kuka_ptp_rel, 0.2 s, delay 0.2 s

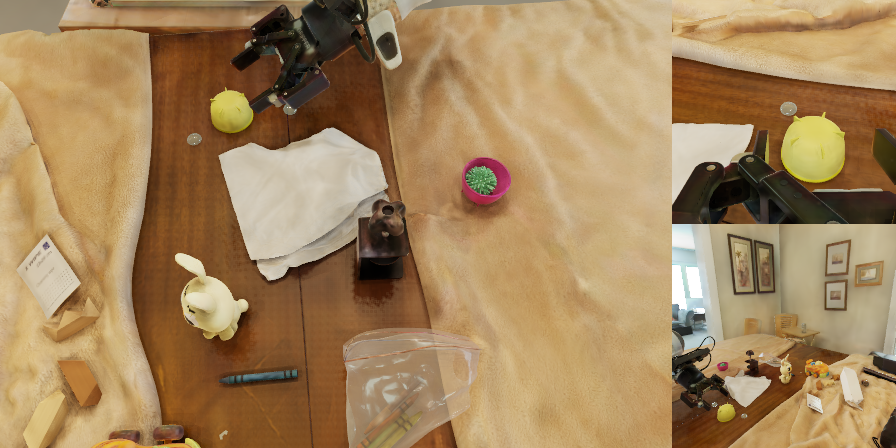R joints 46 21 -2 -146 -65 109 -12, 358 61 51, 36 -84 -40, -92 -40 -1, 78. Camera 818 189 545, -45 -1 -89, -1 100 0

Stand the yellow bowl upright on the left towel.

PTP_REL {A1 -0.32, A2 0.22, A3 -0.02, A4 0.15, A5 -0.14, A6 0.08, A7 -0.05}
GRIP(78.0)
